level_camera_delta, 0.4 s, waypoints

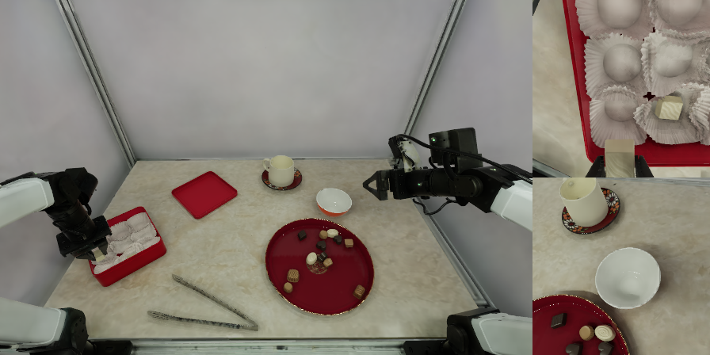R 293 429 489, -38 62 69, 92 17 35, 90. L -435 570 378, -5 100 5, 78 0 63, 19. Camera 666, 0 64 77, 100 1 0

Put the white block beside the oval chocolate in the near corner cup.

R500499500500500500500 L504542502501501500496
